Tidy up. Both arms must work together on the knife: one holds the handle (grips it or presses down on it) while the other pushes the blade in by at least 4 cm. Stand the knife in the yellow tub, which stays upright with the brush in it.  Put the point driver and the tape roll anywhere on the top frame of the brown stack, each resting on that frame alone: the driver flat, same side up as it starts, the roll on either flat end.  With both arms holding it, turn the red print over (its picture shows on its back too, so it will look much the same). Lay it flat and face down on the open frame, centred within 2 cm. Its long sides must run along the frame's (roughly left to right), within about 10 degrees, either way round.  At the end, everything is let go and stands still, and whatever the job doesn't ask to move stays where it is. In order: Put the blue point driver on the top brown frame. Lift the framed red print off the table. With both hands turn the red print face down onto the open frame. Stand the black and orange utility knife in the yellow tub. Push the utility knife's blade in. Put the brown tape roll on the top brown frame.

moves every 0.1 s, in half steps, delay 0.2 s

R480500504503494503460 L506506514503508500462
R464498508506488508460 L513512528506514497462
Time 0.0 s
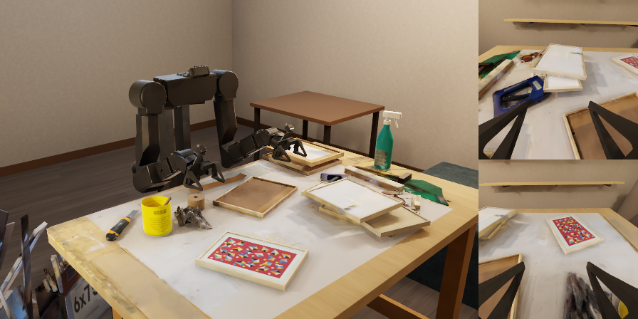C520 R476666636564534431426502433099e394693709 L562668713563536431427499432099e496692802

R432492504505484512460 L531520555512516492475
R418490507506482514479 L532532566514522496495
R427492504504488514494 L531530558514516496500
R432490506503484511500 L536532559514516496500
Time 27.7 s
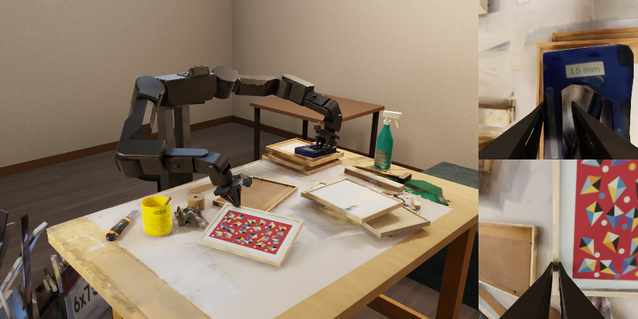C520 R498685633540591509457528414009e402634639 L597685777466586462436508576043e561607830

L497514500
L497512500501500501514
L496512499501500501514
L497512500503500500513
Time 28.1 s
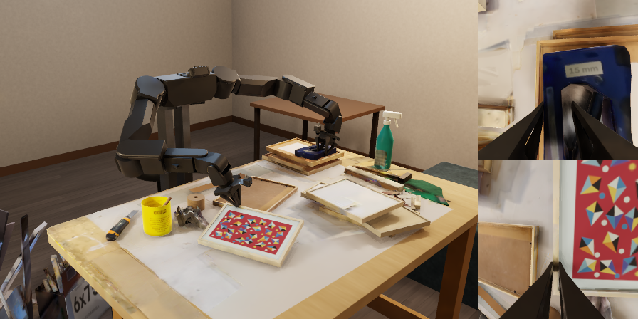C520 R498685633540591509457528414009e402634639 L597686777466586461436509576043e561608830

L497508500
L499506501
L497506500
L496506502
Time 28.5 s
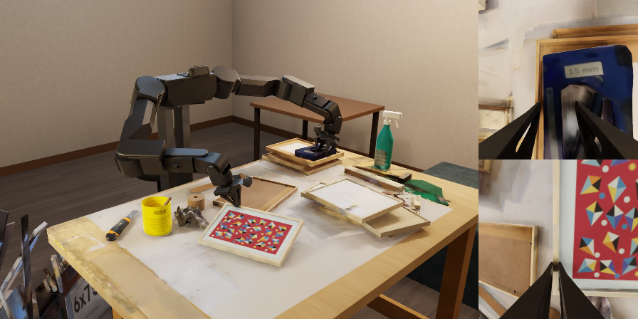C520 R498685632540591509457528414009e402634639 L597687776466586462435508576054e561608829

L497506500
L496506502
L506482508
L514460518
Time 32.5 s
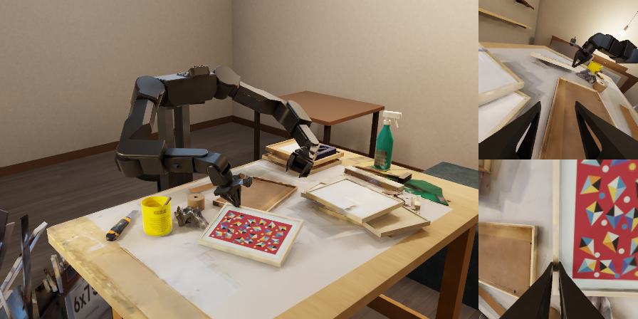C520 R498685632540591509457528414009e402634639 L552677691455514412414465538054e564635799

L453492444505494515500
L450490457502500513500
L448494462505500512500
L459500455509494517500
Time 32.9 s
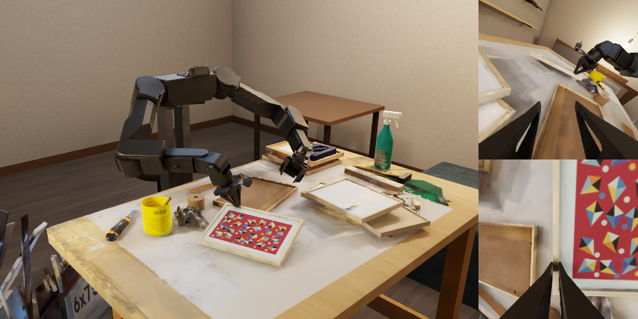C520 R498685632540591509457528414009e402634639 L546677681460512409416455531054e562640793

L445502448511496518500
L447496463505502512500
L450494466505500512500e485526475
L464502457512492519500e482530473
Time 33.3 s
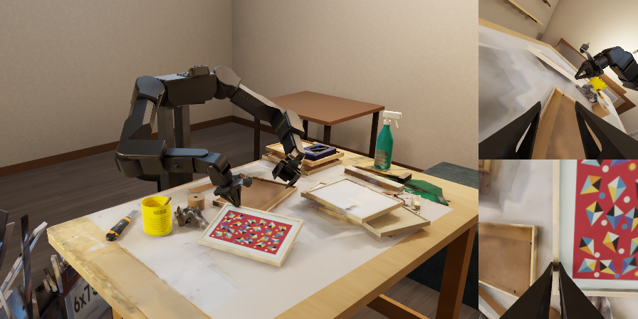C520 R498685632540591509457528414009e402634639 L538679671463514408421443523054e560644787

L458492451508492521500
L447482442507494519500
L456482441510488525500
L471482460505492515500
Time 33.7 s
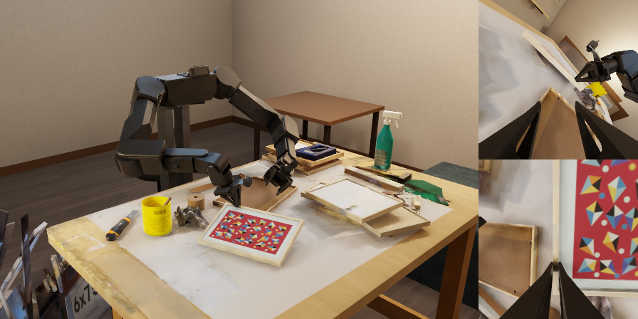C520 R498685632540591509457528414009e402634639 L530683663466519408428431512054e556650780

L468480463504494517500
L478488459511486526500
L476488455511484529500
L474484455510484528500e470528465
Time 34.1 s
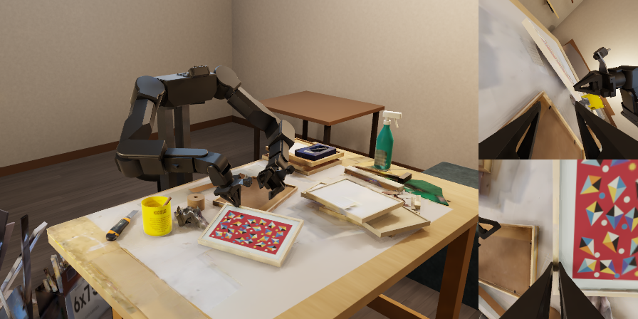C520 R498685632540591509457528414009e402634639 L525683655471523407440420499054e552653773

L488482465511482526500e473526476
L494478471510482531500
L496476472509482529500
L497476470510480528500
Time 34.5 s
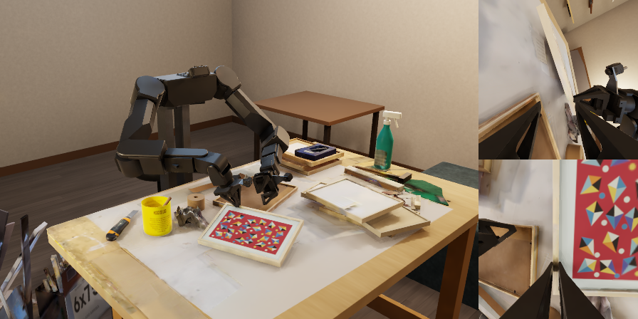C520 R498685632540591509457528414009e402634639 L520684647478529407460410482054e547659766

L494482462508484524500e459530468
L493484456505488518500e451532464
L498492458504486517500
L512500478503492508500
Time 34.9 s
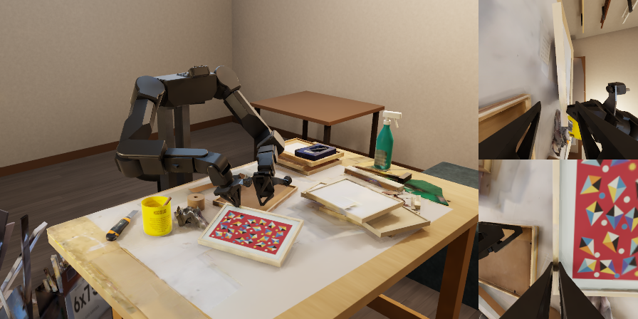C520 R498685632540591509457528414009e402634639 L518683641483533407480407470054e541663762

L521504486
L523504483e484508488
L517502481e481510485
L506496478
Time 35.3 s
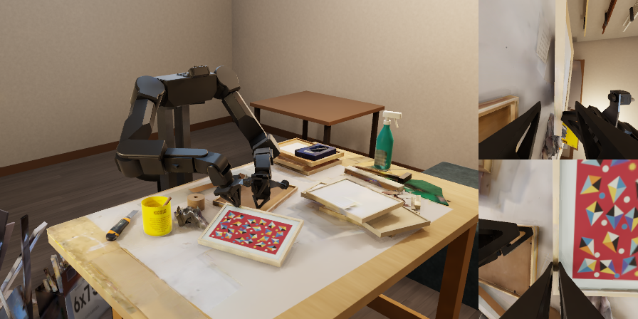C520 R498685632540591509457528414009e402634639 L517684636484534408486406468054e535666757

L508502485
L515506486
L515502484
L509498487
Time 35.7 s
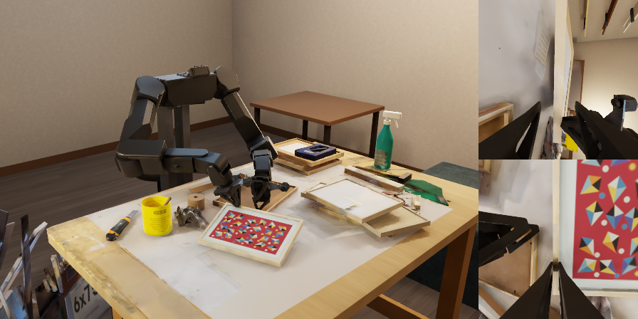C520 R498685632540591509457528414009e402634639 L516685633484534407488406468054e532667754

L511492491
L515488495
L515488495
L515488495
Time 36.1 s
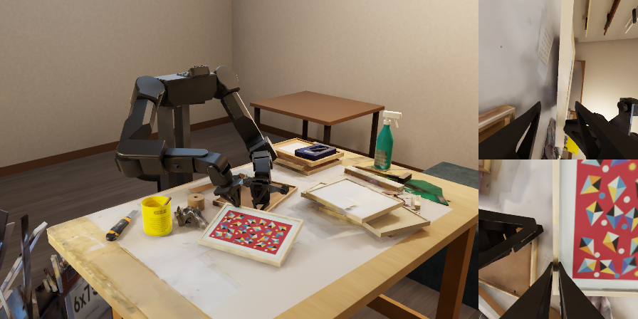C520 R498685632540591509457528414009e402634639 L516686632484535408489406467054e531667753

L515490495
L512492495
L510496498
L507500501
L504500501
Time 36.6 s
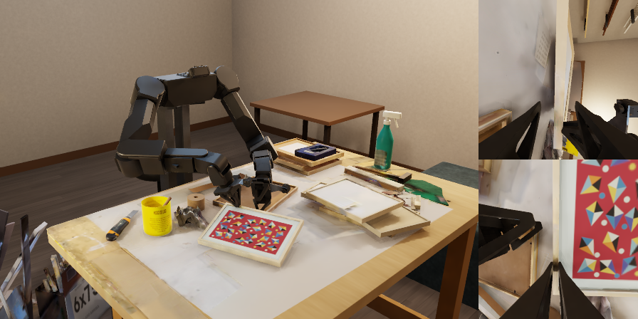C520 R498685632540591509457528414009e402634639 L517685632485534407488406468054e532666752

hold
L499504486
L497508473
L493512466
L484512470
L487514475
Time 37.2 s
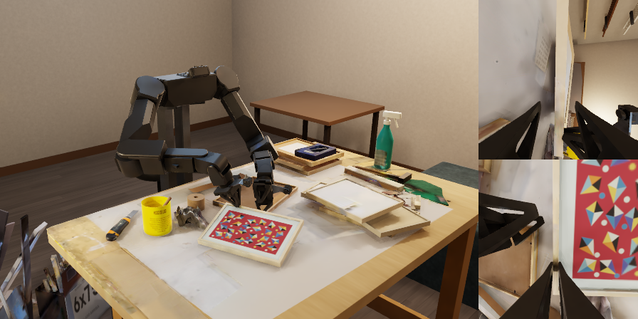C520 R498685632540591509457528414009e402634639 L519686629486534407487406468054e531665750

L492514485
L491510486
L489508485
L486506482
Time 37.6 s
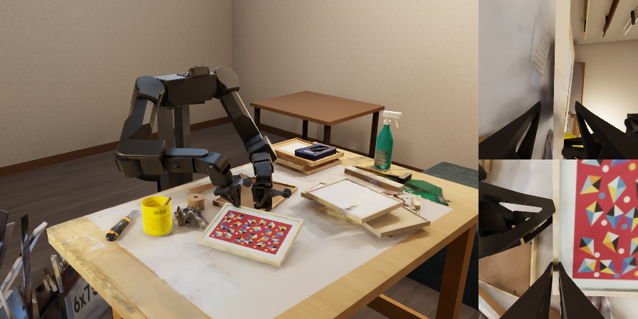C520 R498685632540591509457528414009e402634639 L518687625486534407488406468054e529664746

L488508484
L489508488
L490506493501500499460
L490504496500502500460
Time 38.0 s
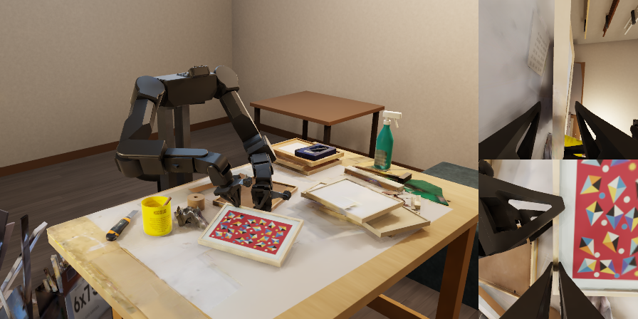C520 R498685632540591509457528414009e402634639 L517688622486534407488406468054e528663743

L489500498500502500460
L490504499501500501478
L490506499501502501481
L490506499501502501481
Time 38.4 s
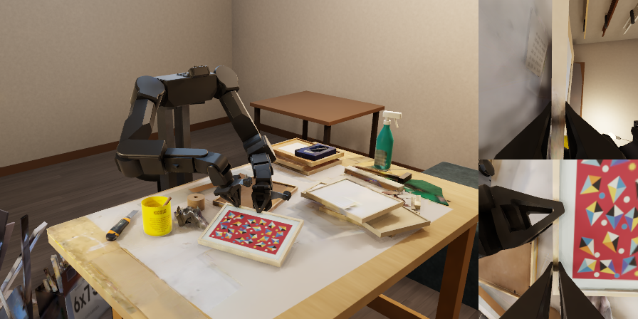C520 R498685632540591509457528414009e402634639 L517688621486533407487406469019e528662742

L490506499501500501481
L490506499
L490504499
L493502499
L494502500
L493502499
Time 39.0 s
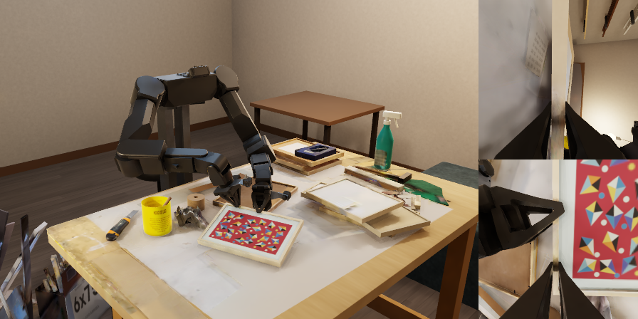C520 R498685632540591509457528414009e402634639 L517688621486533407487406468019e528662742

L494502500
L494502500
L494500497
R501500501500500500526 L496500499
R500500500500500500526 L496500499
R500500500500500500521 L496502499
R500502500501500501505
L504500501
L504500501
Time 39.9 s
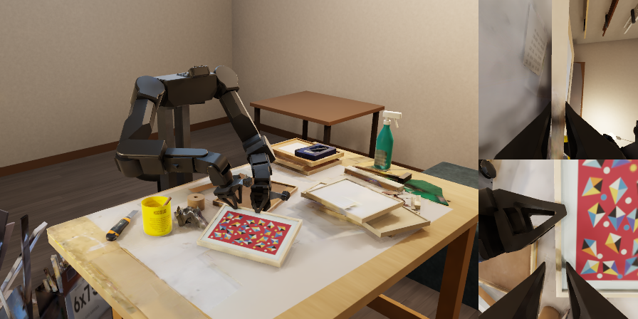C520 R498685632540591509457528414032e402634639 L516688620486533407487406468019e527662742

L504500501
R490478508 L506500503
R482458511 L504500501
R477432514500498494533 L504500501
R471422509502498491533 L506500503
R475434507503498494520 L506502503
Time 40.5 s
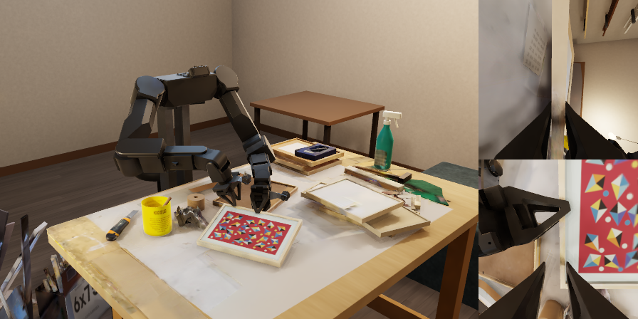C520 R497681634539591510456529415039e400633638 L516688620486533407487406468019e527662742

R482436505509500490505 L503492503496502502490
R488428511519498485500 L502484504490502505490
R484432499516500485500 L504482504488500505490
R484432497518500484500 L506478505486500506490
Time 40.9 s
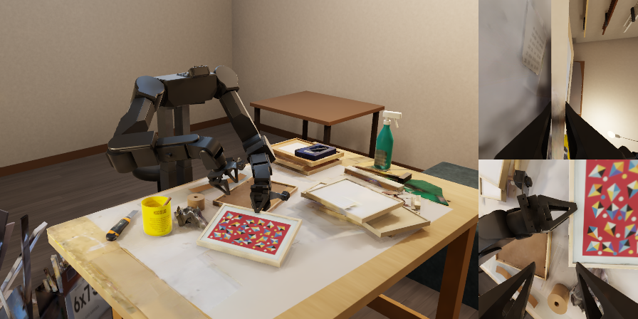C520 R494670637544589516458536416064e395629638 L516687621484533407487406469019e527662742

R486426504522498482500e467474497 L507466504482500508490
R486438498515500486500e472472499 L510462501482500505490
R484438491512502487500 L510456501481500507490
R485434505523500483500 L511450502479500508490
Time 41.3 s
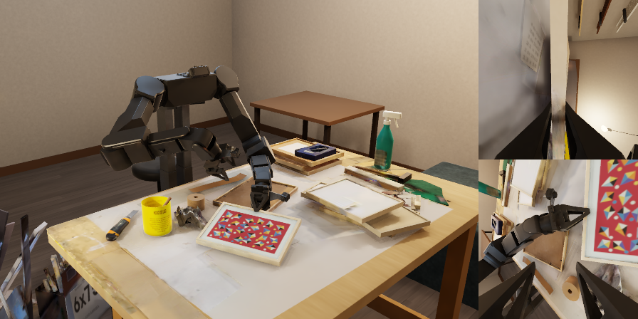C520 R492654639554578532466555424065e389627638 L515687622481526405490404476019e527664744

R487448499518500486500 L511450499481500507490
R483450495519502485500 L511438502476502505490
R482440500527500482500e473496506 L512426508472502507490
R477440493529502480500e472506507 L518410527473506506490
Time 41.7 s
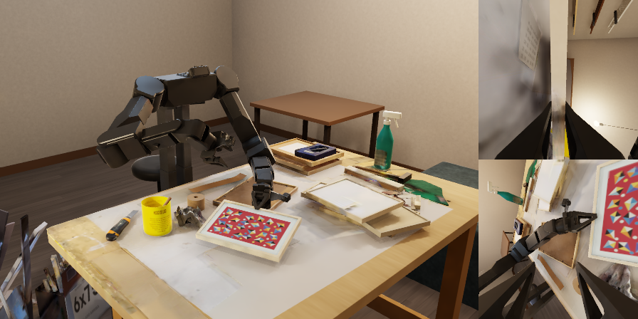C520 R490642639561568541473566430065e386624638 L515686623479520404494402481019e527666746

R477448484530504481500 L518392546473514503490
R478452488532502480500 L524372560474516499490e530510556
R478462488532500483500 L526364564477516496490e528508555
R478472486528502484500e498554517 L517368559477514496490
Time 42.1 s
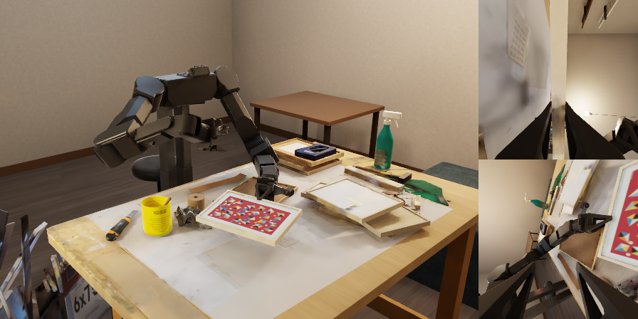C520 R488625642570544556489584448065e382626639 L518678631470510405498400491019e531667753

R482478484525504487500e507564519 L511376553478514494490
R494482495525500485500 L511388548480514493490
R497482503525498485500 L514390547481512494490e514498526
R491482495523500486500 L519386547483512492490e510500522
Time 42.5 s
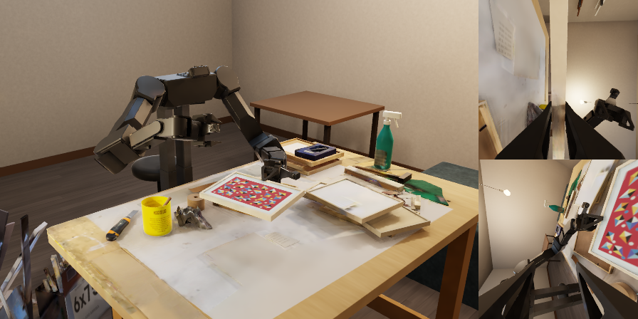C520 R483617640574525563499593464065e381633642 L522665642459506409496400495019e537668763

R491484495522500488500e527562521 L518386546478510494490
R499488499519498488500e534560519 L511396550481512494490
R499494499514500491500 L518400554483510492490
R497498494514502494500 L524392554481510491490e515492519
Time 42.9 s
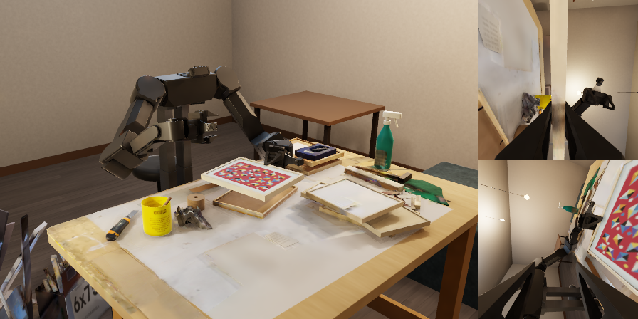C520 R482611641574508567510597477065e384641644 L524654651450505413494400498019e539667768

R497504494510502498500e523538516 L518388554481510491490e506496511
R503510500506500500500e532540515 L514390550480508493490
R507508504 L507398555481514491490
R503512500 L512418540484506491490
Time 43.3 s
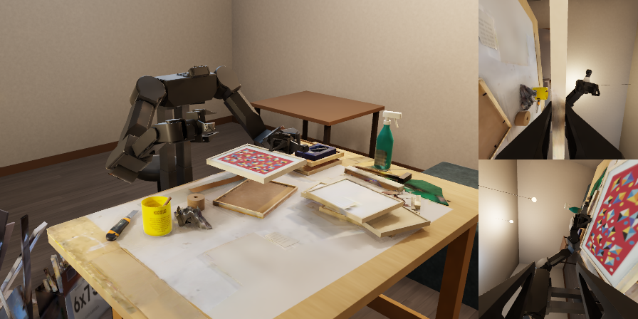C520 R481609640574501567513598483065e388646646 L528643662443504418493400500019e543666773

R507514504 L521418540484502491490e501498499
R515514511e526528513 L512414549485510492490e497502494
R521510519e536530514 L507400552480510495490
R517500523503496494500 L502420537483508495490
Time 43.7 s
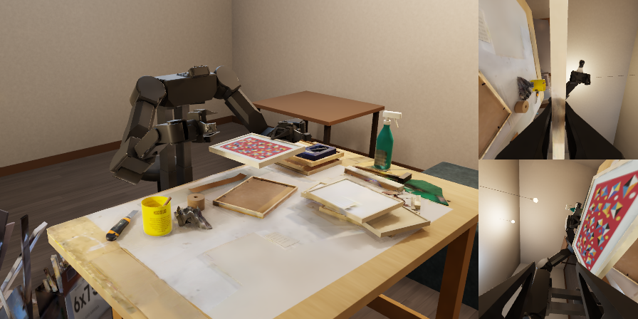C520 R482609640575501566513598484065e391649647 L531634670437505423490401502019e546663776

R517506523 L511424539485506489490
R524508524 L518422551488508492490e511486499
R532506534 L520410561485508489490e513484501
R523508529 L513422536481500491490
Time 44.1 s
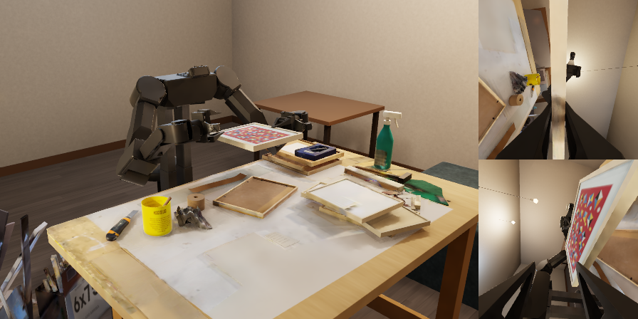C520 R484609642575500567514598485065e395652648 L531626676431502427491401506019e547662777

R533508535e536518511 L503432535485504492490
R543508542e546520512 L506440541488506492490
R536500543 L512444535487502491490
R526502534 L508456518487498494490
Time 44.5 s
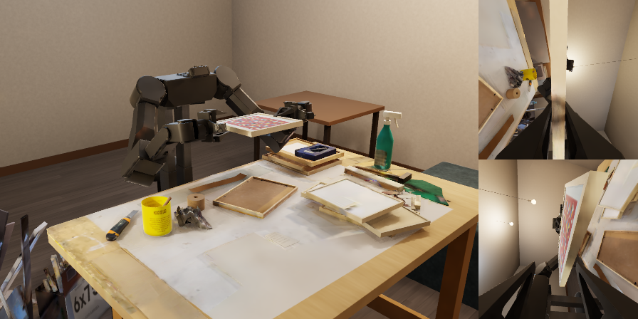C520 R491610647575500566513598485065e400654649 L534617685426501433490401509019e549660777

R527504527 L499470510490498496490
R527504533 L496472507493500496490
R523504529 L496474507491500495490
R518502522 L496472507490500496490e497502489
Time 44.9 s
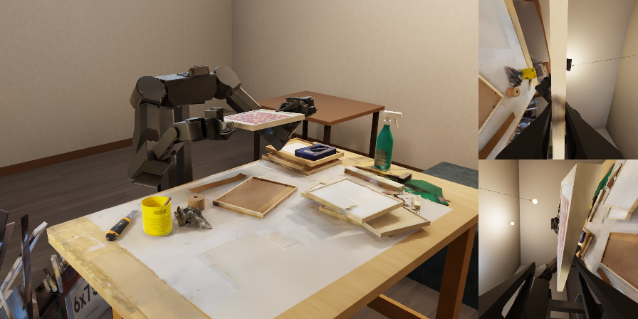C520 R495610651575499566514598485065e405656650 L536614687426502433488401511019e550658779

R518502519 L496474507490498496490e497502489
R518502522 L497478503493498496490
R517500520 L496488502
R512500516 L500494500
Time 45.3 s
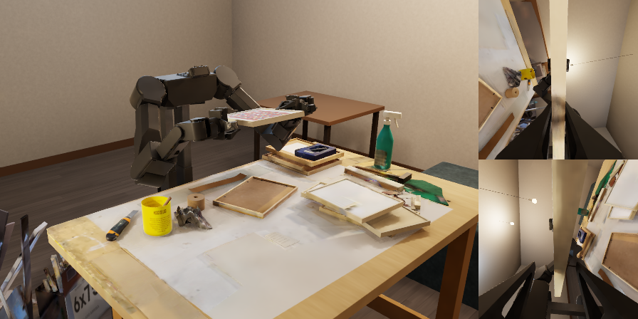C520 R499610655575499567514598486065e408657651 L535611688426500433487402513019e550658778

R512498516e522506506
R514498518e522506506
R509492517499498499460
R502494507499500499460
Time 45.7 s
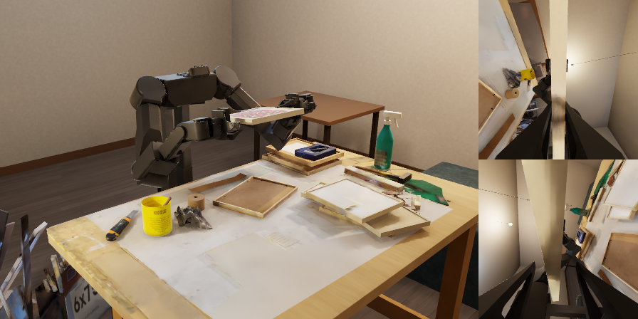C520 R501611657575500567513598485065e410658652 L535610688426501433486402514019e550658777

R502494504499500499460
R502494504499500499468
R502496504499500499482
R502496504499500499482
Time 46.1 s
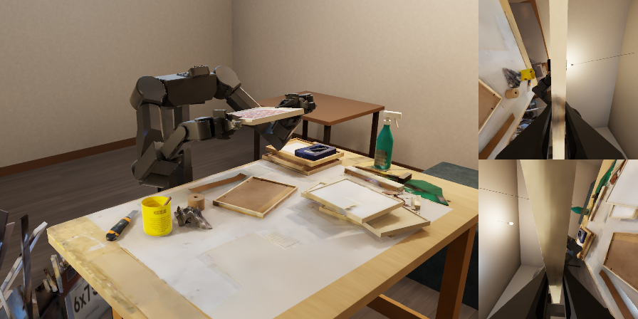C520 R502611658574500567513598486019e411659652 L535610688426501433486402514019e550658777

R502496504499500499482
R502496504
R502496504
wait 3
R501498501493498493490 L499502499493500493490
R501498501485498487490 L499502499485500487490
R500502500470500473490 L499506499472500475490
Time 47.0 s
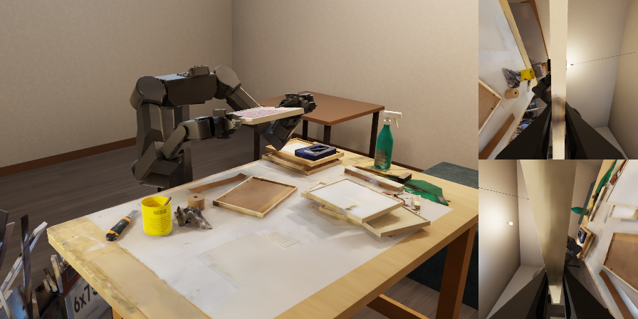C520 R502611658574500567514598484019e411659652 L535610688426500433485402516019e550658777

R501508499458500463490 L499512499458500463490
R504518498448500453490 L501518496448500453490
R505524494441498446490e492504503 L505526491441500446490e497504506
R507524493438498444490e494496495 L506524487438500444490e504494501
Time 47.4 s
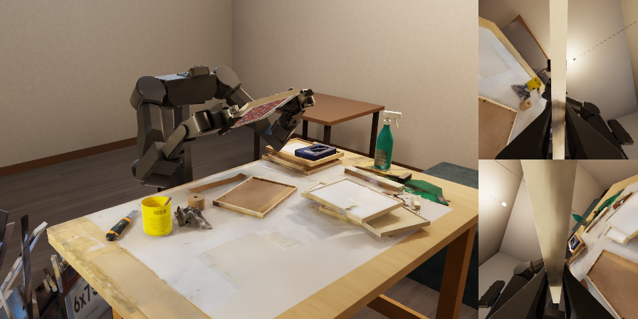C520 R501607659574501567540580455019e412659653 L534606690426500432459420544019e549659777

R509530490433502445490 L509532487440500441490
R508524485435502444490 L508522485437500441490
R511510485437500441490e526480489 L509510484436500442490e507480468
R509500487448500448490e519472482 L508504485445500453490e516472479
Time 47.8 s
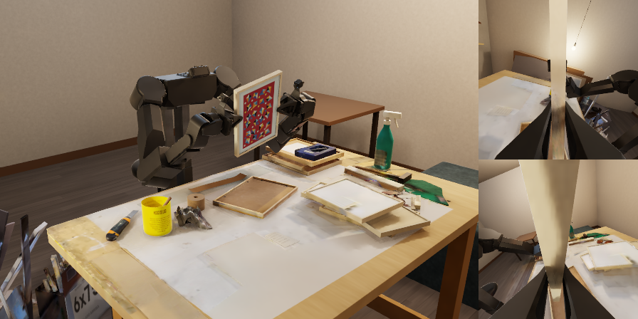C520 R500610660574502567566520427019e414659653 L534609690426500433434480573019e548660775

R508508488456500463490 L511508488458500460490
R508512488469502475490 L508512488470498470490
R509502487482502478490 L506508487481498483490
R507498493485500481490e513492498 L505504491484500485490e502492489
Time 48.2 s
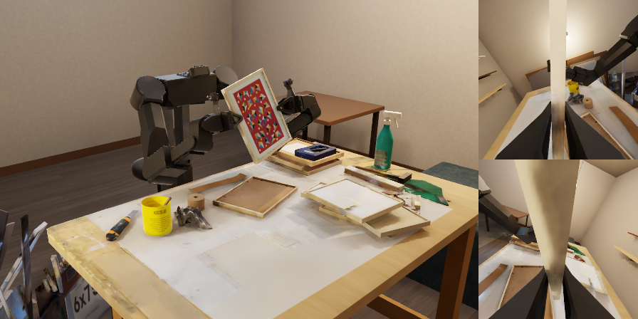C520 R501611660574502567563465431019e419656652 L534609690426500433438536570019e549656770

R505498494486500485490e510492495 L505504491485500487490e505490491
R501502493490500491490 L504506493490500491490
R503502494494500492490 L502506491493500493490
R505500494495500493490 L505506491496500496490
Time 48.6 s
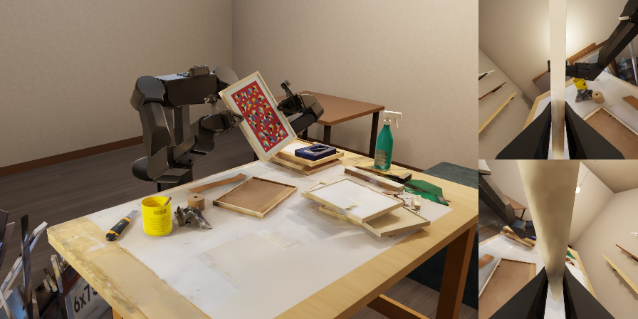C520 R501611659574501567557447437019e423656652 L535609689426499433443553563019e549656767

R505498494497500494490 L505504491496498496490
R503498494495500493490 L504504493496500496490
R498504496491498495490e455476473 L500504497495502493490e532474542
R492498503491496495490 L496500504495502490490
